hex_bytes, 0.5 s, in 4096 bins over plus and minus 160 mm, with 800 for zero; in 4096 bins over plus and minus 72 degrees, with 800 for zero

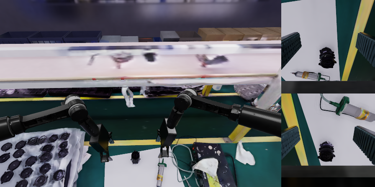R 97 708 353, -18 98 -4, 4 -3 -100, 83. L -159 708 342, 18 98 8, -4 -7 100, 82. Base. Camera 840, 0 65 76, 100 0 0

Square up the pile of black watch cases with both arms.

done
